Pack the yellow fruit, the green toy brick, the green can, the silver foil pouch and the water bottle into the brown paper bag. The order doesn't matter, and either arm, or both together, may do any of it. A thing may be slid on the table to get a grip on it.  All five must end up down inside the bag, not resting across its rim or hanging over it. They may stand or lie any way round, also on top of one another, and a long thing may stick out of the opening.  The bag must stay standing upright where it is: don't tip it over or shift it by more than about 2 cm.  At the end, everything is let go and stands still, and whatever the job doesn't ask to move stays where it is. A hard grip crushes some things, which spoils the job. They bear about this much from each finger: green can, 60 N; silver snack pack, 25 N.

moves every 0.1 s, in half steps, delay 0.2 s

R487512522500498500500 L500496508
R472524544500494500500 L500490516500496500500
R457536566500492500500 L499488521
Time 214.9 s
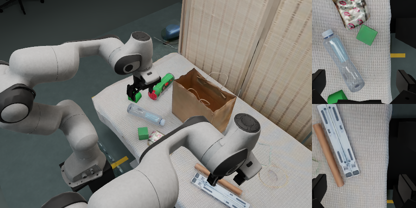C550 R561715341500600499420500441085e465633271 L485718442496600501418497443085e391632373

R446548580500490502500 L498488525500494500500
R445554584499490502500 L496490526498494500500
R447558583499492504500 L497490528499494502500
R449558583499492504500 L497492530499494502500
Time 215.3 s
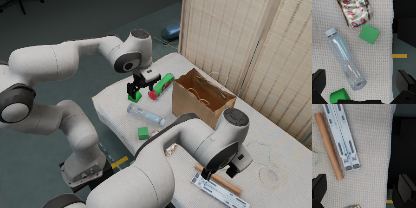C550 R555718349502600500423501437085e465633272 L485716444498600501419499442085e391632373

R451558582499492504500 L498492532499494504500
R451558582499492504500 L498492533499494504500
R449558583499492504500 L497490536497492505500
R448558581499492504500 L497490538497492505500
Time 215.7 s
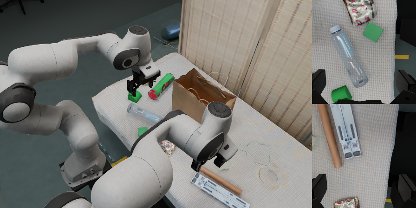C550 R547725361502600500427501432085e470631274 L485714447500600502421501439085e392632373

R448558581499492504500 L498490540498492507500
R449556583499492504500 L496490540498492507500
R449554583500492506500 L495490538498492507500
R448552587500492506500 L495490538498492507500
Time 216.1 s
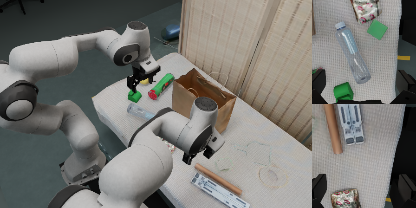C550 R541731371503600500430502428085e474628279 L486712451501600502422502437085e393631373

R448552589498494507500 L495490538498492507500
R448552589498494507500 L495490538498492507500
R447554592498492507500 L495490538496492507500
R447556592498492507500 L495490538496492507500
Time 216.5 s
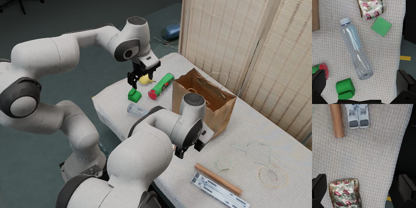C550 R534737381503600500434502425085e479626286 L486709455502600502424502435085e395630375

R446556590498492507500 L495490538496492507500
R446556590497492505500 L495490538498492507500
R448556589497492505500 L495490538498492507500
R452554588499492502500 L495490536498492507500
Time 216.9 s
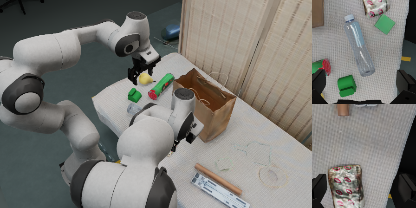C550 R526743393501600500438501422085e486625295 L486707459502600501427502432085e397629376

R452556588499492502500 L495490536498490507500
R452556588497490503500 L495490536498490507500
R454554582497490503500 L495490536498490509500
R465546566497494503500 L495494530496492509500
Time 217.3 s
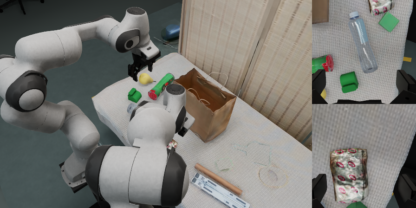C550 R518749405501600501442501419085e493626307 L486704464503600501429503430085e399628378

R471542559498496500500 L496496526496494509500
R475536549498496500500 L496498524496494507500
R476532545 L496500524498494507500
R477528541498496500500 L493500522498494507500
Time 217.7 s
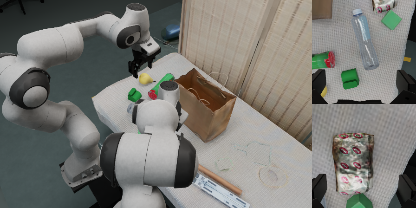C550 R514754413500600500445500417085e497627314 L486703466503600501430503428085e401628379

R480526536 L494500518498494507500
R484526533 L494500516498494507500
R484524529 L494502516498494507500
R486524528498498500500 L494502516498496507500
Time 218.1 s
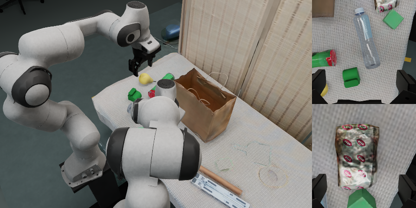C550 R511756417500600500446500416085e500629319 L486702468503600501431503427085e402627380

R486524526 L494502516498496507500
R486524526 L494502516498496507500
R489522521 L493504514498496507500
R492518516 L493504512496496507500
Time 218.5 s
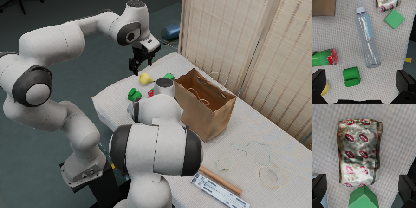C550 R509757420500600500447500415085e502630322 L486701469503600501432503427085e402627380

R495516514 L494506510496496507500
R497514511 L494506510496496507500
R496514509 L494506510498496507500
R496514509 L496506509498498507500
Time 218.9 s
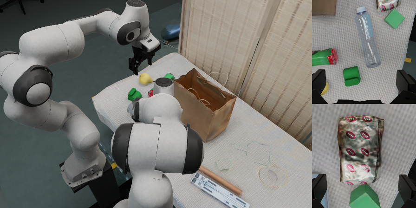C550 R509758421499600500447499415085e502630323 L486701469503600501432503426085e403627381

R496514507 L498504507
R496510507
R499506504
hold
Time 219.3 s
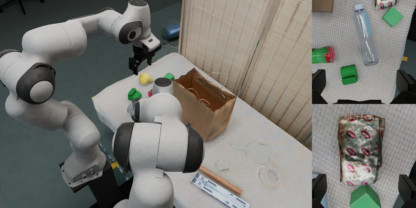C550 R508759422500600499447499415085e503631324 L485702471500600499433499426085e404627382

L499498496
R504496499 L499498496
R503496497 L499498496
R503496497 L499498496
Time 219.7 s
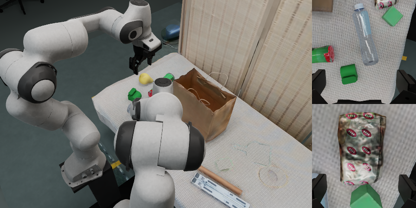C550 R508760422499600499447499415085e504631325 L486702471499600499433499426085e405626383

R503498497 L499498496
R503498497 L499498496
R501498498 L499498496
R501496496 L499498496
R499496496 L499498496
R499496496 L499498496
R500518498502498500491 L499498496
R500540498502498500491 L499498496
R499570496500500500492
R495596497
R494588500
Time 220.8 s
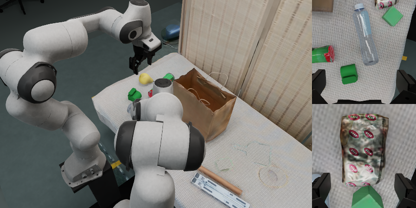C550 R509761422501600500448500415076e504632326 L485702471500600500433499426085e405626383

R492596502
R493600506 L500504498
R496580507 L500504498
R496572507 L500504498
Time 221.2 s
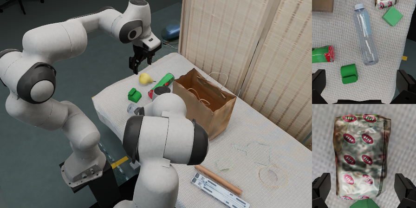C550 R509773421501600500448500415076e507635332 L485701471500600500433500426085e405627383

R496562509
R497558511
R497558513
R497544513
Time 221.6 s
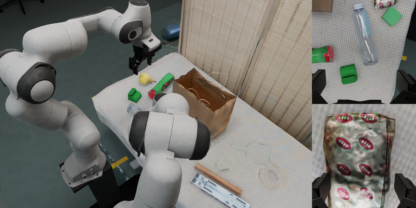C550 R509782421500600499448500415076e510639338 L485702470499600499433499426085e405627383

R497532513
R499520513
R499514511
R498514509
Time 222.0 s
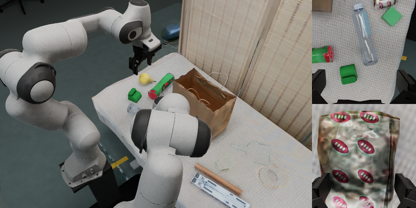C550 R508787421500600499448500415076e511642341 L485702470499600499433499426085e404627383

R498516507
R512512499500508502500
R527510491500512500500
R548506478500520500500
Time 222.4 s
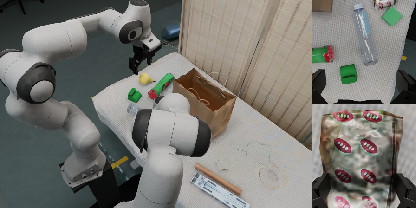C550 R509787422500600499447500415076e512642342 L485702470499600499433499426085e404627382

R566504467498524500500
R576504458498526500500
R575502452499526502500
R560502452499522504500
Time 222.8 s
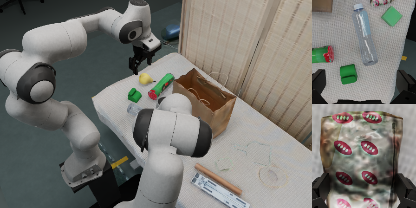C550 R514788422501600500440501420076e513643342 L485702470499600499433499426085e404627382

R546500453499520504500
R534496456499518504500
R530496455497516503500
R528496454497514503500
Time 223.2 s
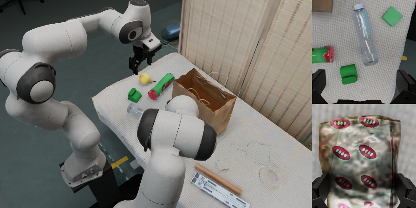C550 R523789419501600501433501426076e515643341 L485702470500600500433500426085e404627382

R528496454497512503500
R529496451497512503500
R525496452497510503500
R519494454497508503500
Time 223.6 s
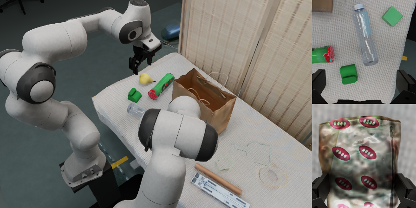C550 R526789419501600501430501429076e516643340 L485702470500600500433500426085e404627382

R516494455497508503500
R512490456497506503509
R510484456497506503509
R508484457497506503508
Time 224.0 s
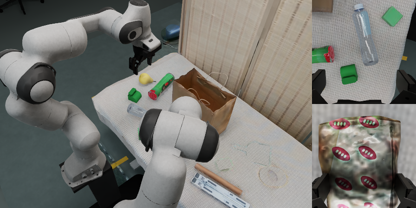C550 R527789418501600501428501430077e517643340 L485702470500600500433500426085e404627382

R505482464
R500480469
R499478471
R499478471
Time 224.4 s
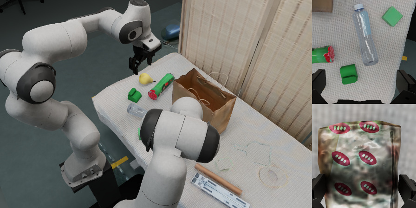C550 R529790416501600500427500431085e517643340 L485702470500600500433500426085e404627382

R499478471
R500478473
R499480480
R498484490
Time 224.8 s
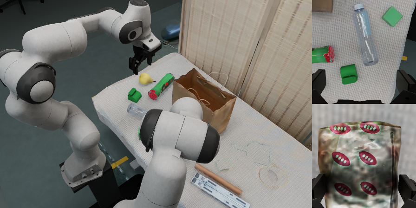C550 R529790415500600499426500433085e517642339 L485702470500600500433500426085e404627382

R498488499
R497494505
R500500506
R501504506
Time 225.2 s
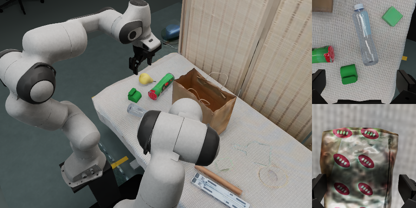C550 R528787412500600500426500433085e516640336 L485702470500600500433500426085e404627382

R501504506
R501504506
R501504506
R502504508
R502504508
R501504506
R501506504
R499508502
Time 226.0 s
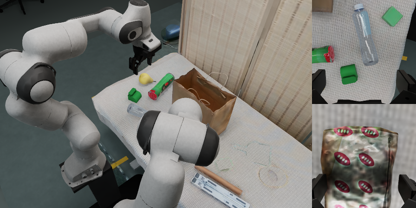C550 R528786412500600500426500432085e515640336 L485702470500600500433500426085e404627382

R499508502
R499508502
R499506502
R500504502
hold
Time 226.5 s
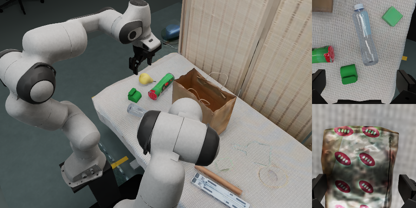C550 R528787413500600499426499432085e516640336 L485702470500600500433500426085e404627382

hold
hold
hold
R489500515500502500491
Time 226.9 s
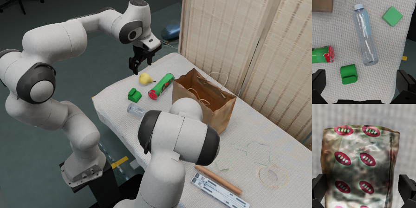C550 R528787413499600499426499432085e516640337 L485702470500600500433500426085e404627382

R481500530500504500491
R479504532500506500492
R480508526500508500500
R483512515498508499500
R489512505498506499500
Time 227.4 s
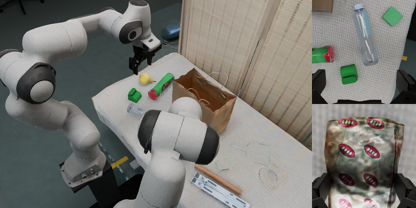C550 R527787416499600500426500433076e516641338 L485702470500600500433500426085e404627382

R494510501
R496508501
R493506489498510499500
R491502480498516499500
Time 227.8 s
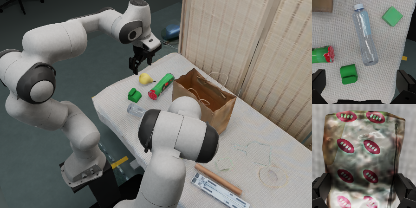C550 R526788417499600500425499433076e516642339 L485702470500600500433500426085e404627382

R487502464498522499500
R483502449498528499500
R481500439500530498500
R481498431499530496500
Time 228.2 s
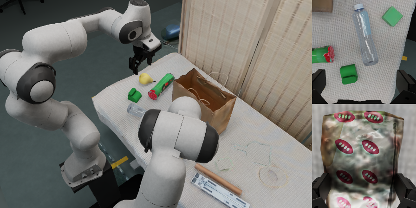C550 R525789416498600500421499439076e516642339 L485702470500600500433500426085e404627382

R482498428497524497500
R482498428497522497500
R483498432497520497500
R484498438497518497500
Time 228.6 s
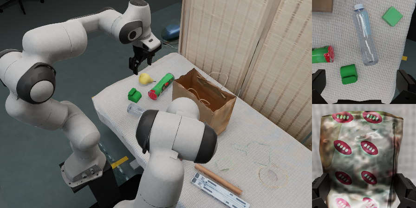C550 R524789413499600501415499447076e514640338 L485702470500600500433500426085e404627382

R485498440498516499500
R486498444498516499500
R487496450498512499500
R489496455498510499500
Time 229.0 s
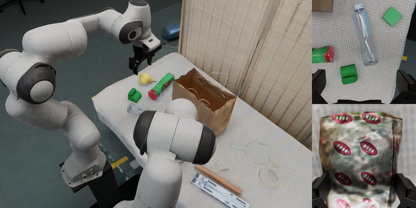C550 R523789409499600501412499453076e513639336 L485702470500600500433500426085e404627382

R490492461498508499509
R491488463497506497509
R491488465497506497508
R493486471497506497500
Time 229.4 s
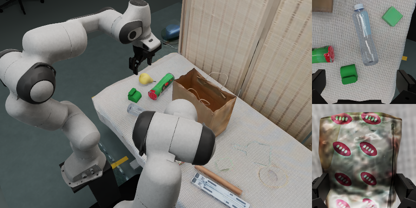C550 R523789407498600501411499455081e513638335 L485702470500600500433500426085e404627382

R494484475499504496500
R494484477
R494484477
R494484477
R495484479
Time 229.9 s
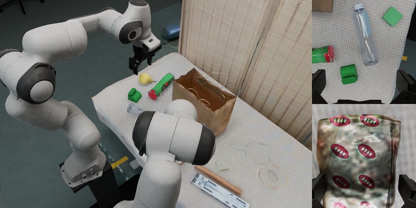C550 R522789406498600500410498456085e512638335 L485702470500600500433500426085e404627382

R496486484
R498488492
R502492500
R503498505
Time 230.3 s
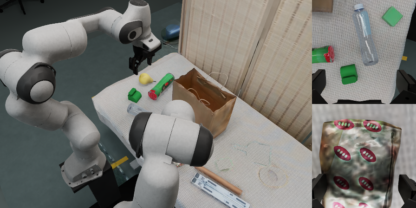C550 R521788403500600499410499457085e511637333 L485702470500600500433500426085e404627382

R504502507
R501506506
R501506506
R501506506
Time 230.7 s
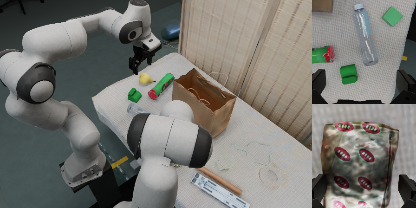C550 R522786402500600500410500457085e510636332 L485702470500600500433500426085e404627382

R501506506
R501506506
R501506506
R501506506
R501506504
R501506504
R500508502
R500506502
R500504500
hold
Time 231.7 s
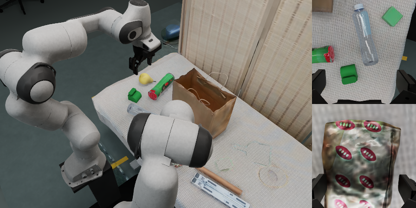C550 R522787403500600500410500457085e510636332 L485702470500600500433500426085e404627382

hold
hold
hold
R503484495502500501460 L489500472496492499500
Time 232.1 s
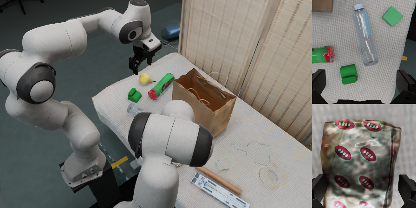C550 R522788403500600499410500457085e510636333 L485702470500600500433500426085e404627382

R504470493502500501460 L478500444491486496500
R504470493502502501460 L477500442491488496500
R506468484504502501460 L472500420488484495500
R505474472507502502468 L470498404486480493500
